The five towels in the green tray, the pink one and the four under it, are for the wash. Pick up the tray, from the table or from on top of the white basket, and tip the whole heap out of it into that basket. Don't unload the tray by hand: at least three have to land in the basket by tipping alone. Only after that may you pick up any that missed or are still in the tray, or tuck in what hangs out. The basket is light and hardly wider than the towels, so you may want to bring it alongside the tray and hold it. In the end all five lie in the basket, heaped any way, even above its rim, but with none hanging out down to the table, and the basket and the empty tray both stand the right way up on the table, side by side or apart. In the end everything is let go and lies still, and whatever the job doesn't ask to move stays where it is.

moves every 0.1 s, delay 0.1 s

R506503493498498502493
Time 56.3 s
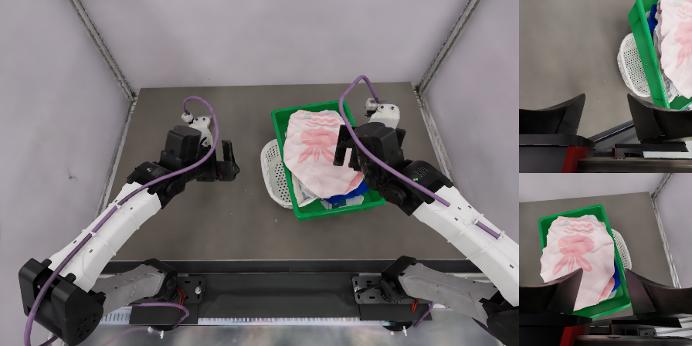C561 R558653358511549587599500488087 L468670352534566567594472480087

R511505485497496503493
R519509474494492506484
R526510466493490507488
R520509472494491505491
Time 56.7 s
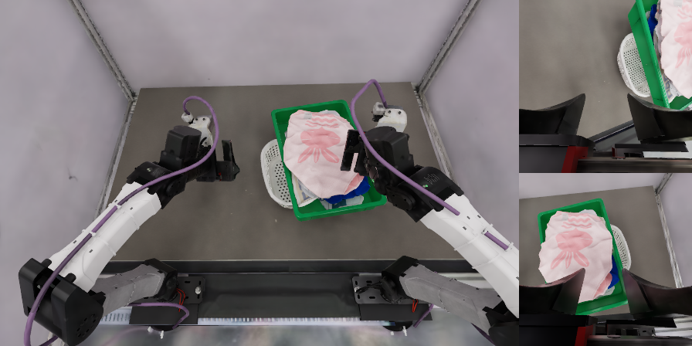C561 R564655353505552585599506491070 L468670352534566567594472480087

R516512470492488505486
R513516468490485505487
R514518471490486505491
R514517468490486505487
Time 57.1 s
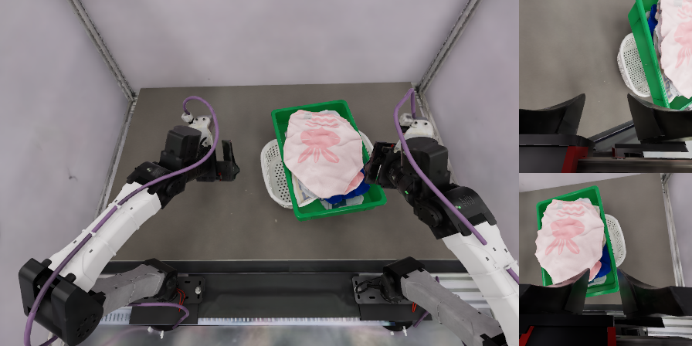C561 R572657345498557582599512495057 L468670352534566567594472480087

R507513469492484506487
R506512471493484506490
R503512475493485505500
R498511478494484505490
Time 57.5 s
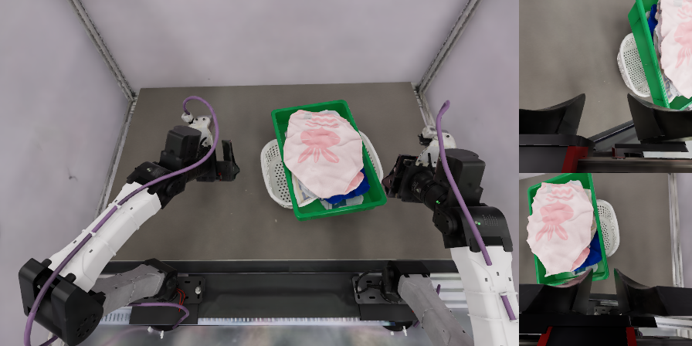C561 R578659338492561579599516498045 L468670352534566567594472480087

R495508482496485504490
R495505485497486504492
R495503487498488503500
R496502489499489503500
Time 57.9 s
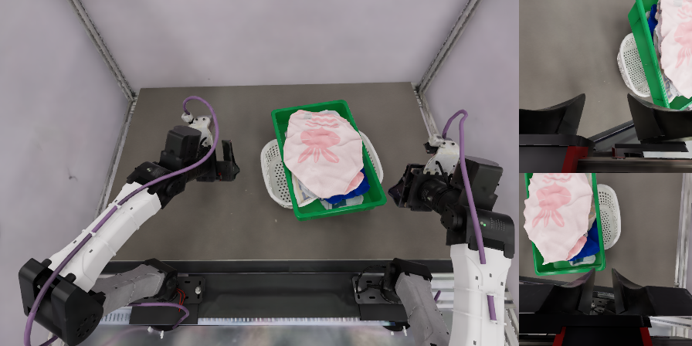C561 R580663332483564575598520505035 L468670352534566567594472480087

R497501490499491503500
R498500491499491503500
R498499492499492503500
R496497495500492502500
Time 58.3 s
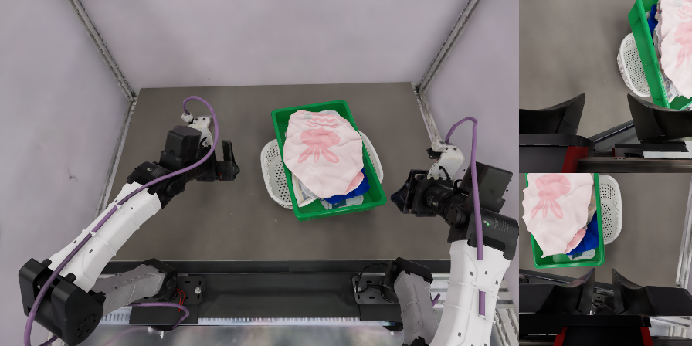C561 R581664330479566572597522508035 L468670352534566567594472480087

R495495498502493501500
R494492500503494501500
R495492501503496501500
R496492501503497501500
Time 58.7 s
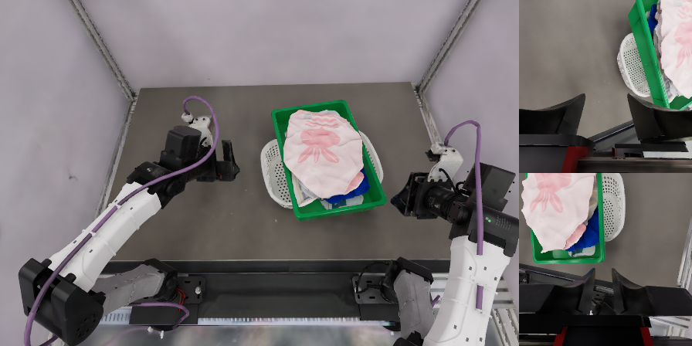C561 R581665329476567571597523511035 L468670352534566567594472480087

R497492501502498501500
R498492501502498501500
R499493501
R500495501
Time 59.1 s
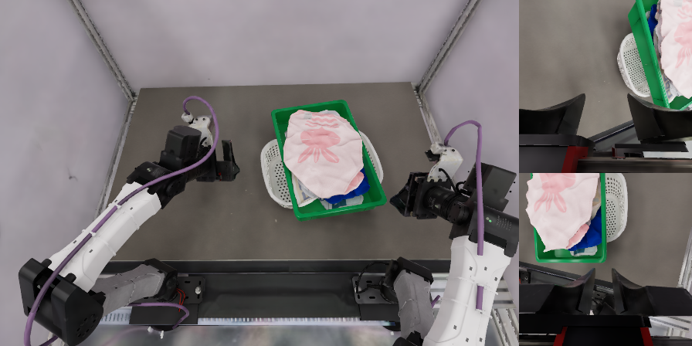C561 R580664329474566571596524513035 L468670352534566567594472480087

R499498500
hold
hold
hold
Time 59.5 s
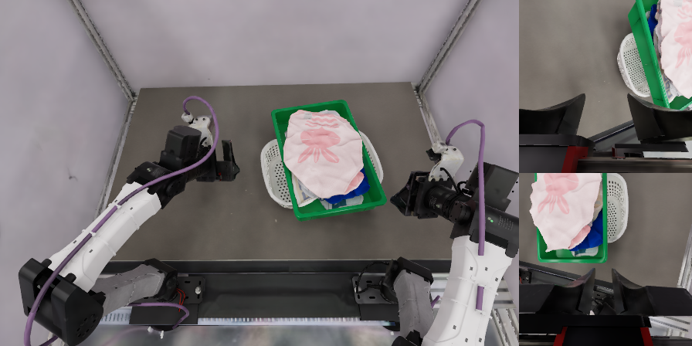C561 R580663329473565571596524514035 L468670352534566567594472480087

R503497515504502501500
R505494530507505502500
R507491540510506502500
R504498548510506503500
R503506551509506504500
R502510540506505503500
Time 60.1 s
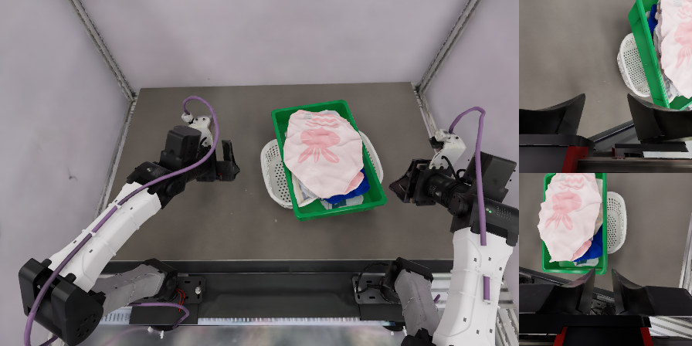C561 R579661340472558576595527515035 L468670352534566567594472480087

R500521532504505502500
R498527525503504500500
R493536518502503500500
R492539514501503499500
